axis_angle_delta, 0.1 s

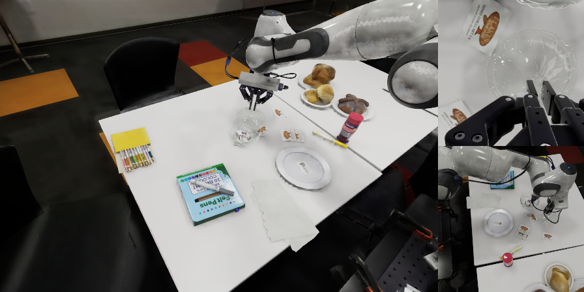R 780 -76 56, 0 0 -100, 82 57 0, 14. Camera 258 532 618, 53 -46 -71, -60 -80 7

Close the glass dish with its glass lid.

position: 0.0 0.0 0.6; gripper: 0.0
